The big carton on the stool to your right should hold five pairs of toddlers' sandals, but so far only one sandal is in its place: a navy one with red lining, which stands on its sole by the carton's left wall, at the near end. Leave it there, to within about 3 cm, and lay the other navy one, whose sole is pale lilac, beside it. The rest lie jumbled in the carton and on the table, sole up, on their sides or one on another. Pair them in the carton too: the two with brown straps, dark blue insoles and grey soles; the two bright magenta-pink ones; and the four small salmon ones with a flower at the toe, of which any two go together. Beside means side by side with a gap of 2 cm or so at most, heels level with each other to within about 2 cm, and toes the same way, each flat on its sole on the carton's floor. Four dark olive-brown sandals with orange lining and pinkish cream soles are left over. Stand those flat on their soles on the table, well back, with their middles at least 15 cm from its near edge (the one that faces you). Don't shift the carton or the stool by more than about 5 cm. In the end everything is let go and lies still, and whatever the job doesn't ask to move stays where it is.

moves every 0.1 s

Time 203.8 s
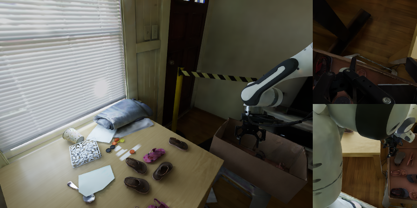C531 R629658397493587451408514537079e659509356

R469497485497502496500
R467497484497502497500
R462497481497502497500
R469497486497502497500
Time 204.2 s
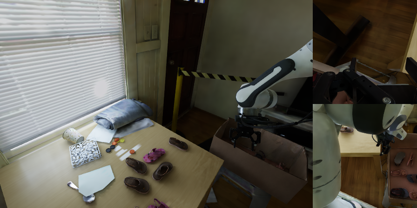C531 R619658391494586449408515536079e655509355

R468498485497502496500
R466499484497502496500
R461499482496502496500
R468500487497502497500
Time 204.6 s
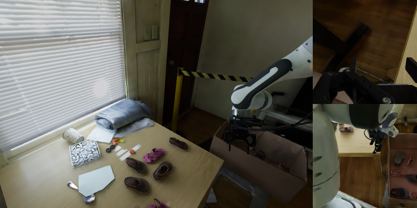C531 R611657385495584447408517536079e653509354

R466501487497502497500
R464502487497503497500
R459503484496503496500
R465504489496502496500
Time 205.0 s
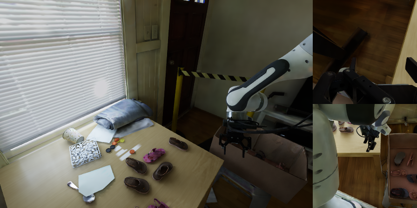C531 R601656378495583444408519535079e649509352

R462505489496502496500
R460506489496502497500
R455506487496502497500
R463506491496502497500
